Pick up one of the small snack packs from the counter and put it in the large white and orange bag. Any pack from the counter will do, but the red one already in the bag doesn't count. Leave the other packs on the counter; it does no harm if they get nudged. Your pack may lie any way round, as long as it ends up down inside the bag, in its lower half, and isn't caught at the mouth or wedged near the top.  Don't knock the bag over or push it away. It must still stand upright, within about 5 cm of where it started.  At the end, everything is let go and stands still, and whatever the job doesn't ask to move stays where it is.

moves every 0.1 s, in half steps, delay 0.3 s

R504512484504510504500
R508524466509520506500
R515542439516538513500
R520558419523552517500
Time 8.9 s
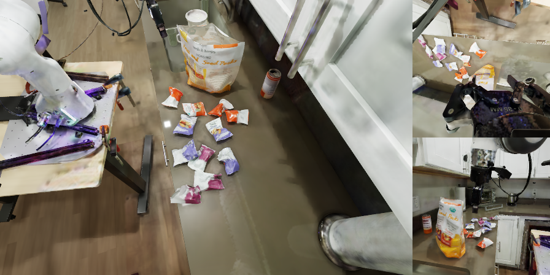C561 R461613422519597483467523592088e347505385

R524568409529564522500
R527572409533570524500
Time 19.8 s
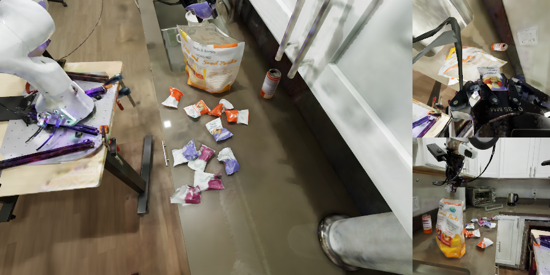C561 R503593413542588480580453463054e366505395

R493600513506496506490
R510602507
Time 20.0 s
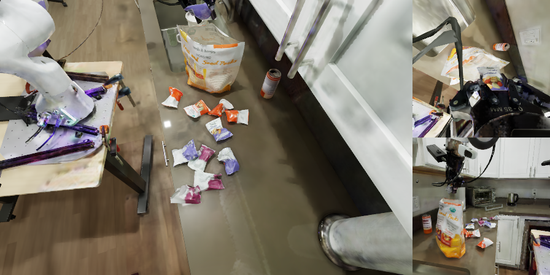C561 R502595414540590481581456463054e367505395

R523600503
R534596497
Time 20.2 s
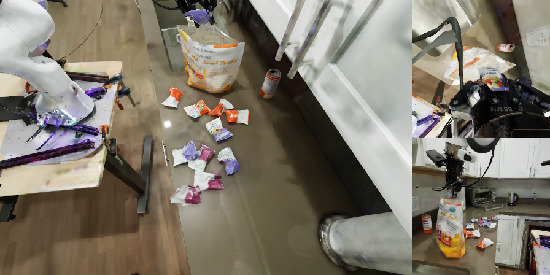C561 R501601415537591482583459463054e370505393

R542592494507500499490
R538594495508500500490
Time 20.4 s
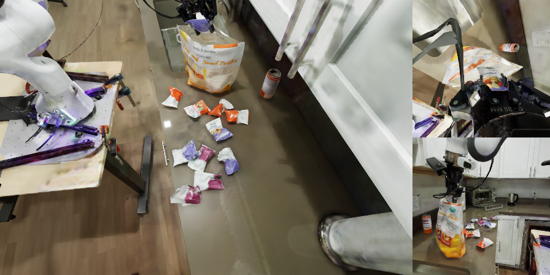C561 R502608415537591481584459464054e374505391

R533594498508498500490
R521590504508498500490
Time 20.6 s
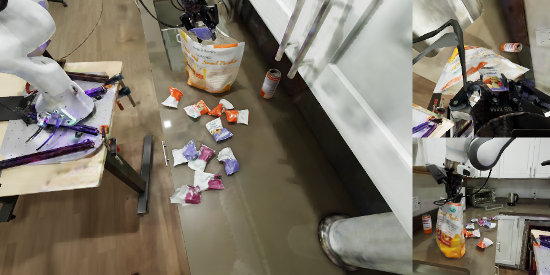C561 R504615414537591480584458464054e380506388

R510590510508498500490
R503570517506498500490
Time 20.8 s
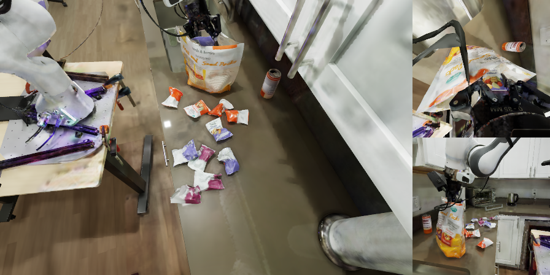C561 R506621412537591480583458464054e387507384

R500548520
R499522521
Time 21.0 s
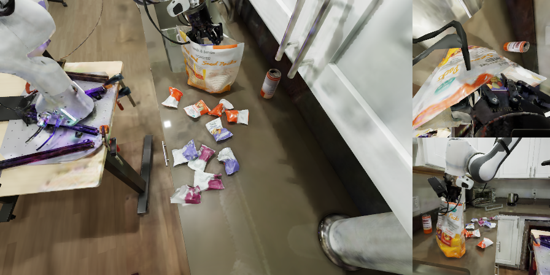C561 R508626411537591481584459464054e391509382

R500508517
R499500513506500497526
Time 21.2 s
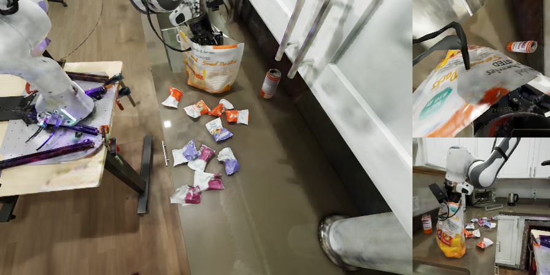C561 R508633411535592482584460464054e396511383

R499500510506502497526
R497502509506500497526
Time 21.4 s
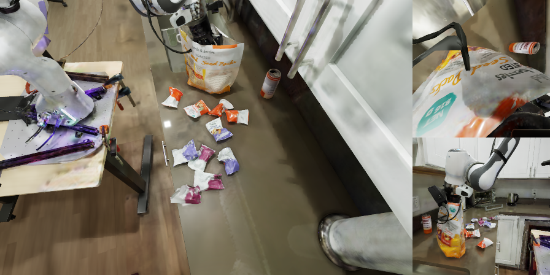C561 R508635411536592482584460464054e397511385

R494502511506500497519
R492502511504500499509
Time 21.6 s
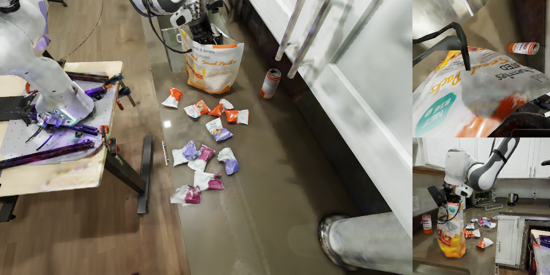C561 R509635412536591481584460464058e397511386

R490504507
R489504503
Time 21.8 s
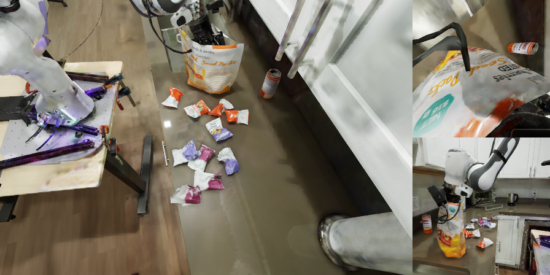C561 R509635412537591482584459464076e397511386

R490504499
R491502497
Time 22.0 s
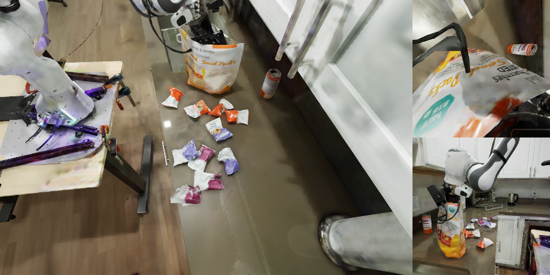C561 R510635413537591483584459464080e397511386

R494498497
R496496499
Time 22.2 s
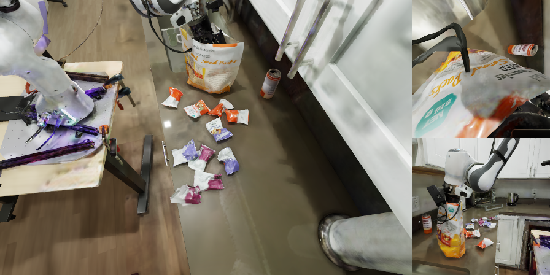C561 R509635413537591483584459464080e397511387

R496496499
R496496499
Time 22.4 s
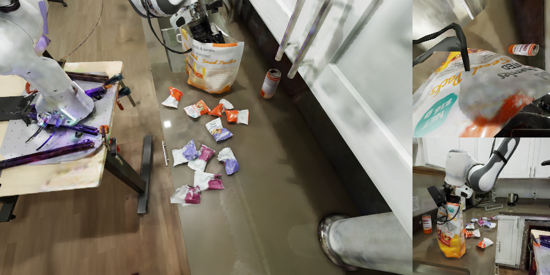C561 R509636413537591484584459463080e397511387

R497496497
R499496499
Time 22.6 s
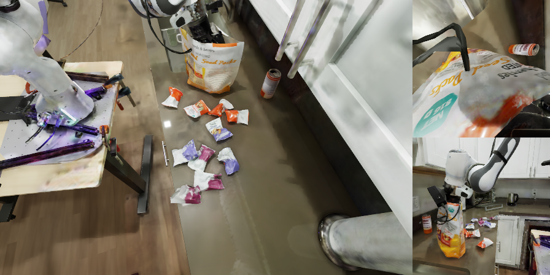C561 R509636413537591484584460463080e397511387

hold
hold
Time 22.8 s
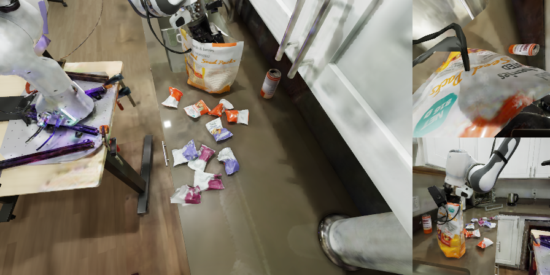C561 R508636413537591484584460463080e396511387

R501476499
R501452499
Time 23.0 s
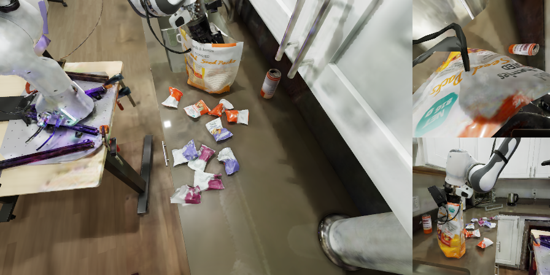C561 R508636413537591484584459463080e396511387

R494420500
R484398502
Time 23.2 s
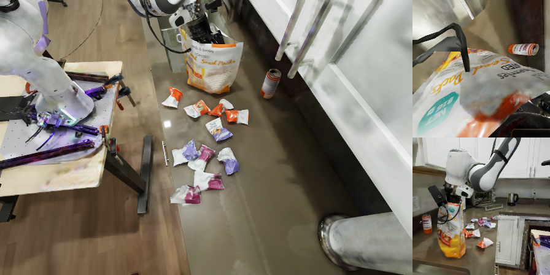C561 R508635413537591484584459463080e396511387

R466390509494496503500
R451390516494494503500
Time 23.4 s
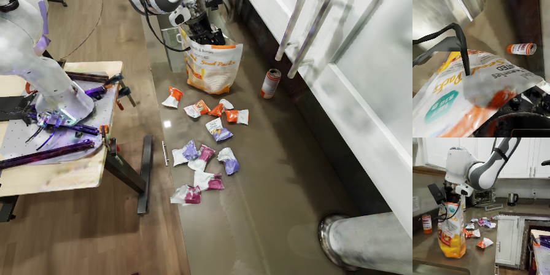C561 R508634413538591484583459461080e395511387

R451394519496494504500
R458394517496494504500
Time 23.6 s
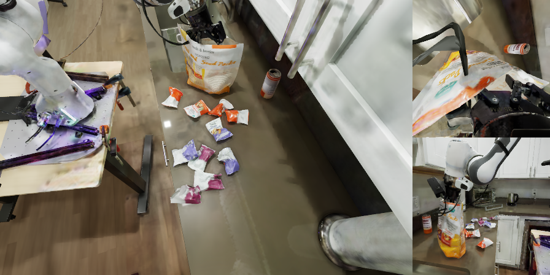C561 R508625414538591485582459460080e389508387

R473396507496494504500
R486398500493494504500
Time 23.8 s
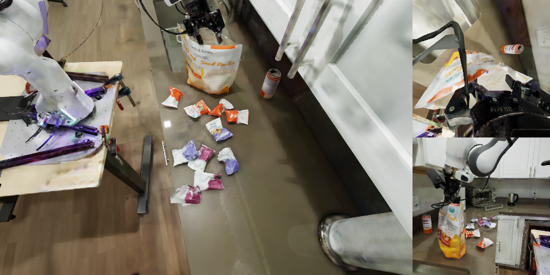C561 R507618415538591485582459460080e384507387

R496418496493494504500
R503436500494494506500
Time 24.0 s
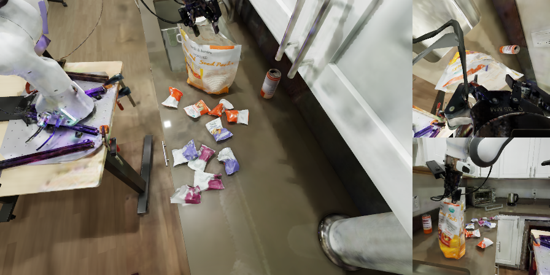C561 R503608417538591485582459460080e376505387

R506464503496494507500
R507484504496494507500
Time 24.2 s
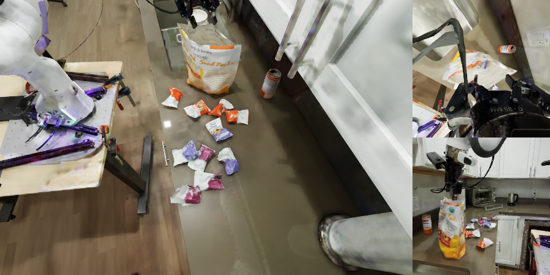C561 R501602417539591485582459460080e372504387

R509494503497494506500
R509498503497494506500
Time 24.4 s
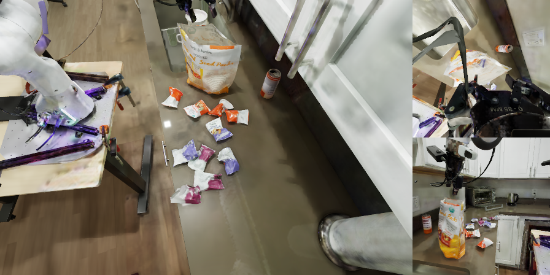C561 R501596416539591484581458460080e369504386

R509498503496494504500
R509498503496494504500
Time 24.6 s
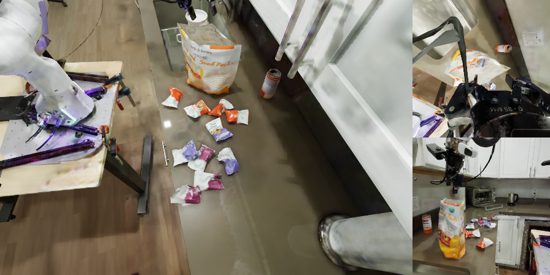C561 R501595417539591484582458460080e368504386

R509498503496494504500
R509500503497496503500
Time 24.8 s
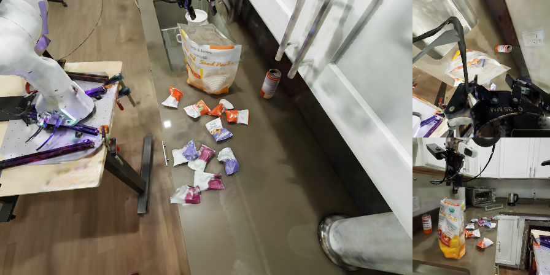C561 R500595417539591484582458460080e368504386

R510502501
R508504500
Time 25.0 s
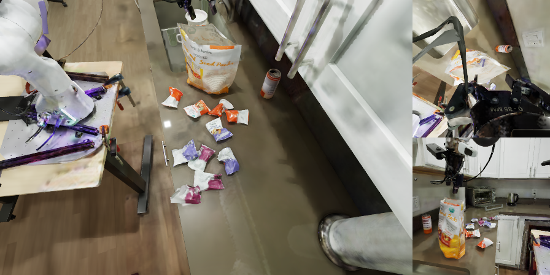C561 R500594417538591484583459462080e368504386

R507504499
R504502499
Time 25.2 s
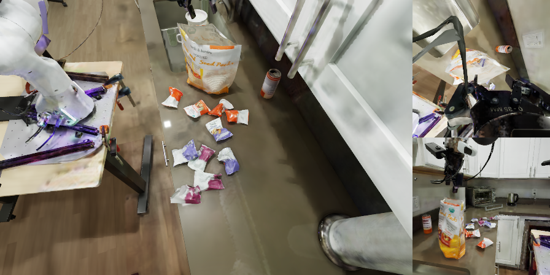C561 R501594417538591484583459463080e369504386

hold
hold
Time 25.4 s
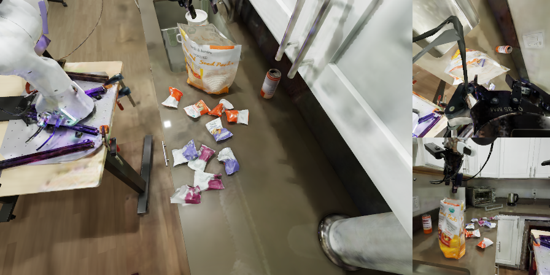C561 R501594417538591484584459463080e369504387

hold
hold
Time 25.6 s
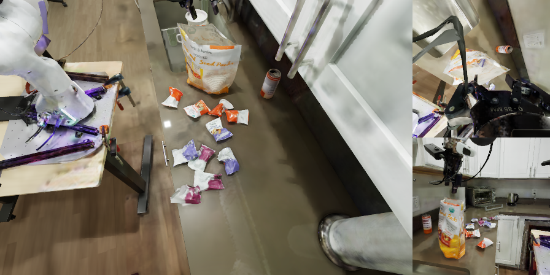C561 R502595417537591484584459463080e370504387

hold
hold
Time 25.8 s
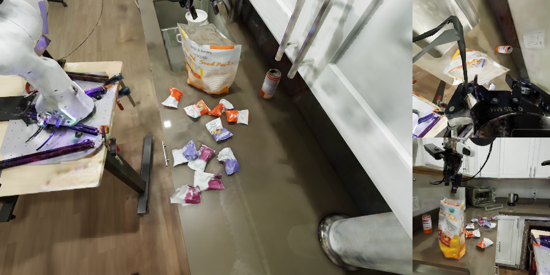C561 R502594417537591484584459463080e370504387

hold
hold
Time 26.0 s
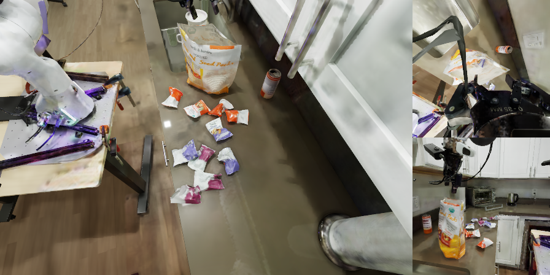C561 R502594417537591484584459463080e370504387

hold
hold
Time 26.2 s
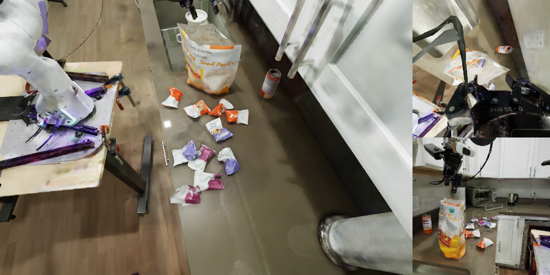C561 R502594417537591484584459463080e370504387

hold
hold
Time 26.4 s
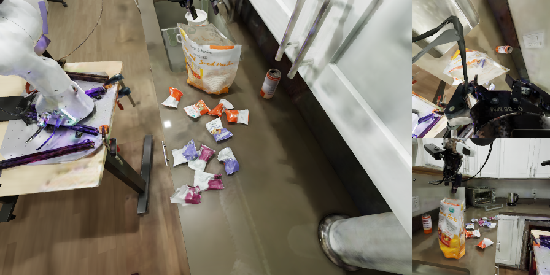C561 R502594417537591484584459463080e370504387

hold
hold
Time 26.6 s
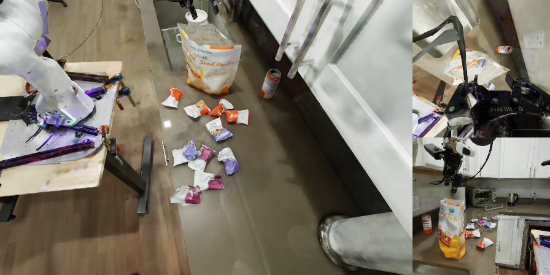C561 R502594417537591484584459463080e370504387

hold
hold
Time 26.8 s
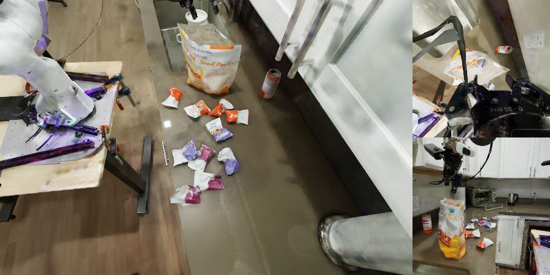C561 R502594417537591484584459463080e370504387

done
